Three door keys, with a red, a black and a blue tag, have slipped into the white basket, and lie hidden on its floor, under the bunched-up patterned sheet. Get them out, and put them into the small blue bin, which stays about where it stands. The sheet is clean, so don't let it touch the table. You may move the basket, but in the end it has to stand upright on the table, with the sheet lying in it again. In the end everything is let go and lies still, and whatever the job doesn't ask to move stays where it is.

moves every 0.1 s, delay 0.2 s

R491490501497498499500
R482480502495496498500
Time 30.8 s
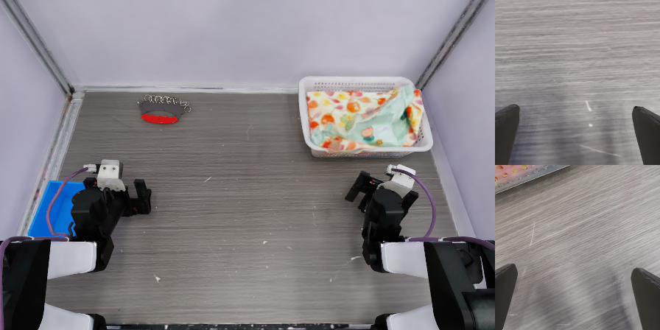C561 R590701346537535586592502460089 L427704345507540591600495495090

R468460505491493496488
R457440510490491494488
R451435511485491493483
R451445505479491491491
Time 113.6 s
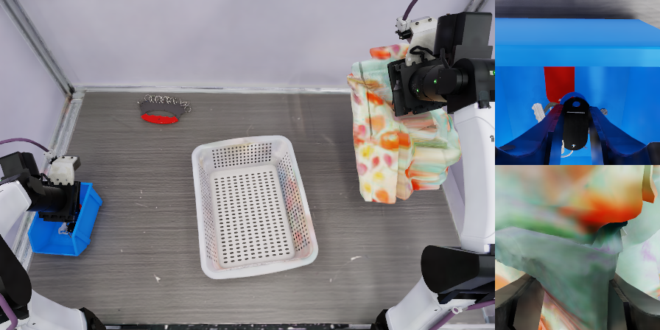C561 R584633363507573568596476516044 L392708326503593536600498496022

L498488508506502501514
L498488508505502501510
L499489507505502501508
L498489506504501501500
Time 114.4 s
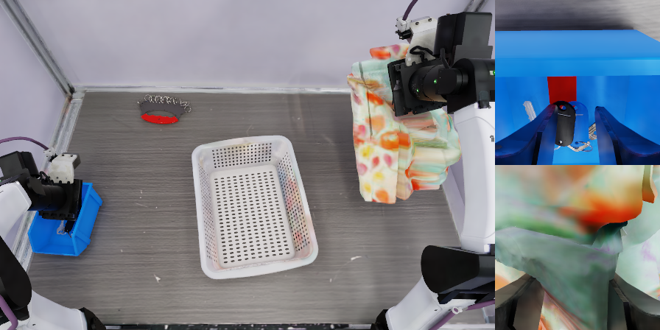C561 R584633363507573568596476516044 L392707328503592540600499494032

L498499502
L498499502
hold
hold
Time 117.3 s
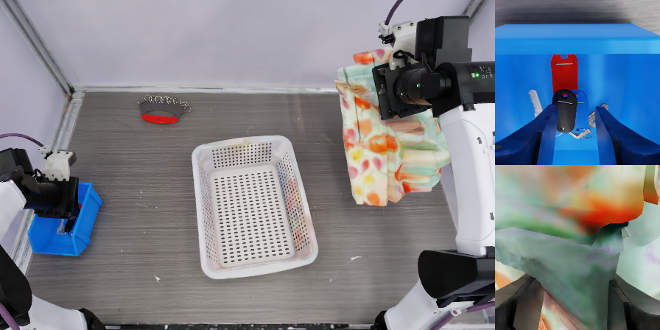C561 R575635361504574567595476521044 L391701328503591541600500495032

R444491489508504502490 L503440480509502498500
R446494490508505502490 L505451477507503497500
R446495490507505502490 L507468484504504497500
R445496491507505502490 L507481492503505498500
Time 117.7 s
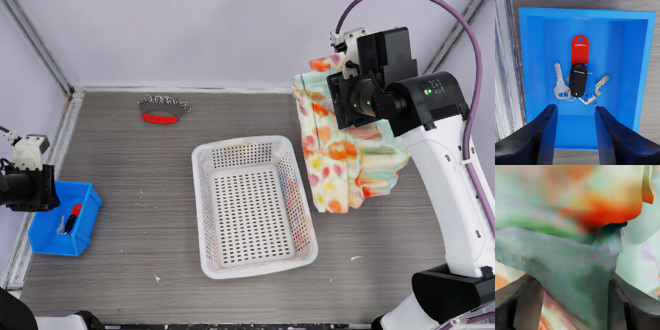C561 R552634356498571570594478526044 L389681325500586551600502497032

R445496492507505502490 L507489498502505499500
R444497495507506502490 L506492500503504499500
R443498497507506502490 L504491502503503500500
R442498497507506502490 L504491503504503500500
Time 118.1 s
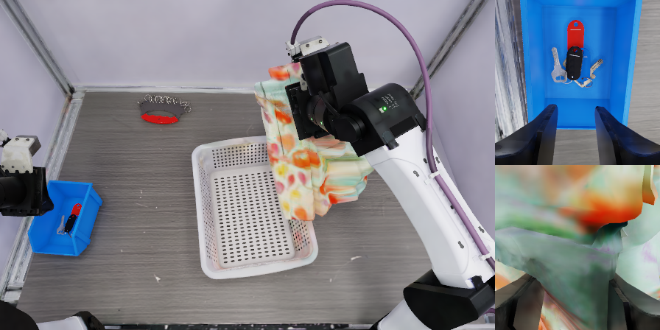C561 R533633350494568573594479527044 L389676322502586551600499497032

R443499495506506501490 L502491503504503501500
R444499494506505500490 L501491503503502501500
R454512494502507499490 L500493502
R464526494498508497490 L500497502
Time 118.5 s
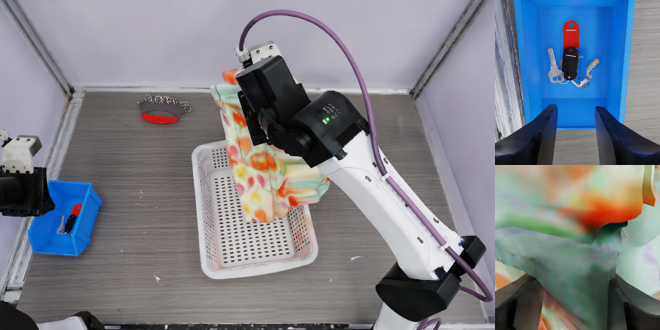C561 R511632348490563577594481528044 L390676322504585552600499494032

R485542497491510495490
R499551500487511493490 L500502499
R510555502485512493490 L500502499
R512556500484511494490 L500502499
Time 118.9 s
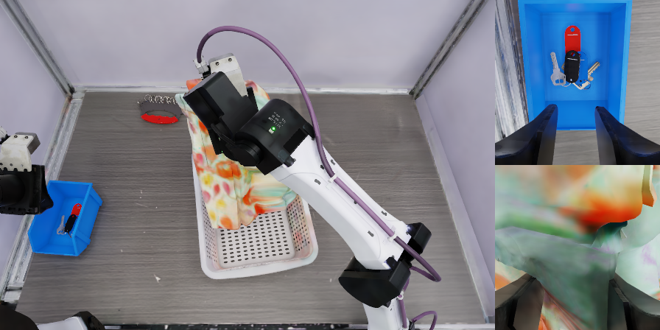C561 R497639346490565575595483527044 L390674322504584554600500494032

R512556500483510494490 L501502499
R512561499482509494490 L500502499
R510566497480508492490 L500502499
R509569495480507492490 L500502499
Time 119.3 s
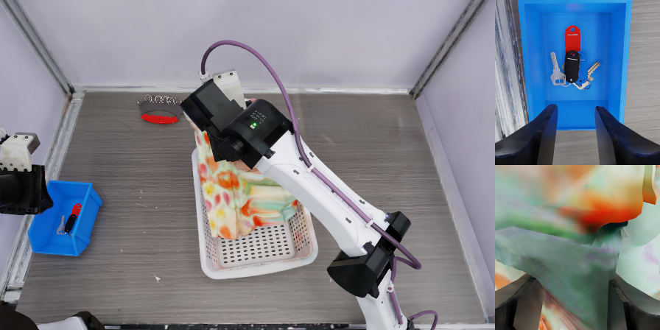C561 R498651347497574567597485521044 L390674322504584554600500494032

R510565494481506492490 L500502499
R511562493482506493490
R512556494486505494490 L500502499
R511553495490504495490 L500502499
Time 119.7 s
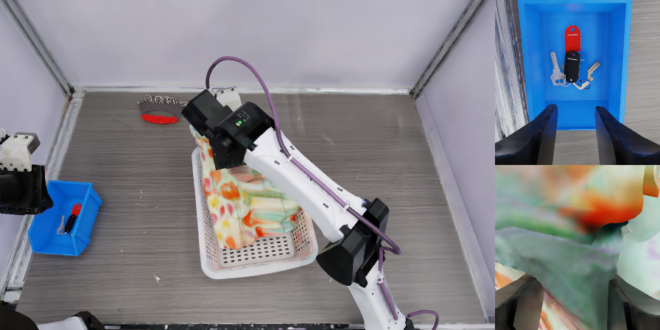C561 R498667347503583555597484518044 L390674322504584554600500494032

R511552495492502495490
R511548495493502495490 L500502499
R511538497495502497490 L500502499
R512533499497502497490
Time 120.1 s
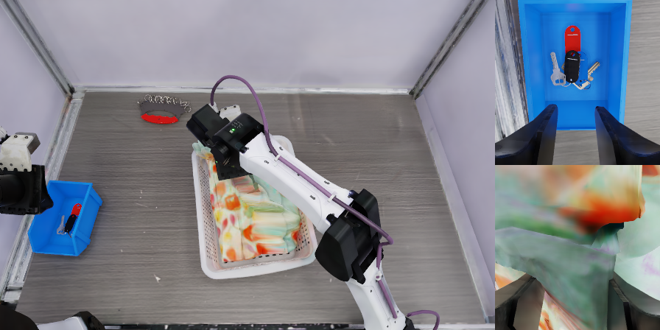C561 R499683347507588547597483517044 L390674322504584554600500494032

R513524498497502497490
R511514498497501497490
R509504498
R509503497498501498490
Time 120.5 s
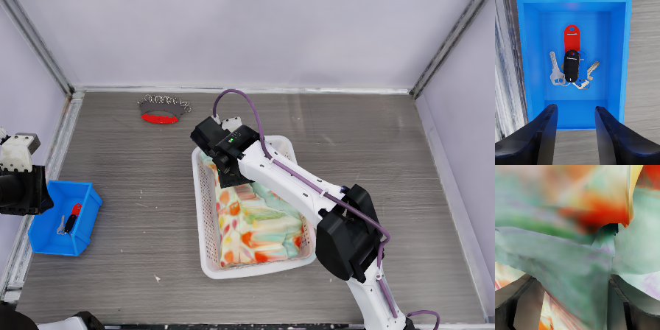C561 R500692347508589545597483517044 L390674322504584553600500494032

R509503497498501498490
R509503497498501498490
R509503497498501497490
R509502497499501497490
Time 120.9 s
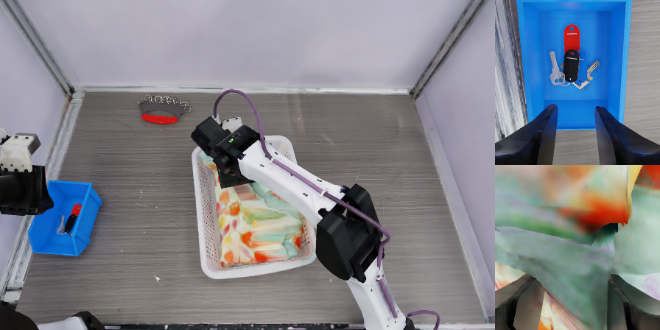C561 R500692347508589545597483517044 L390674322504584553600500494032

R508502497499501497490
R507502497499501497490
R506501497
R505500497
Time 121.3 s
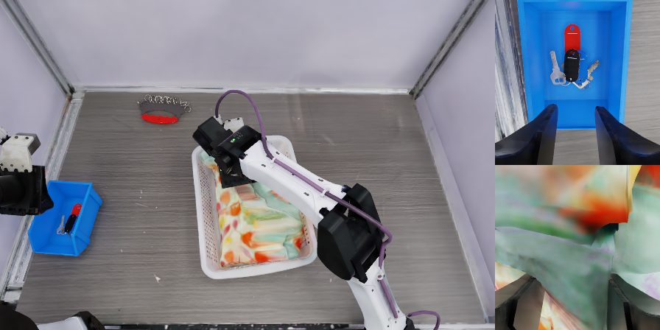C561 R501693347508589544597483517044 L390674322504585553600500494032

R505500497
R504500497
R504500497
R503500497
